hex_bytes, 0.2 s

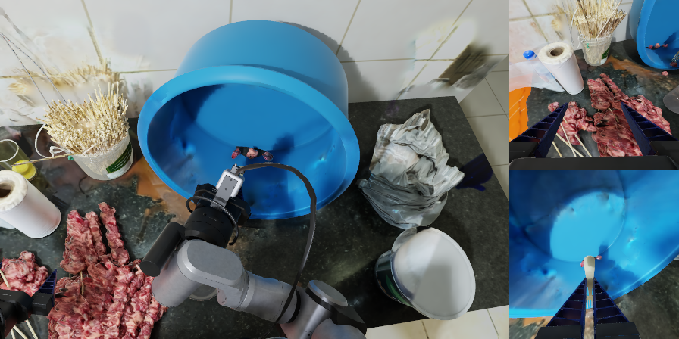R 43 740 342, 31 43 85, 92 10 -38, 12. L -364 763 139, 7 58 81, 99 2 -10, 103. Camera 959, 10 89 45, 99 -12 0

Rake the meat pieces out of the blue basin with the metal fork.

8027F581E800800800FFF800800800800800800000
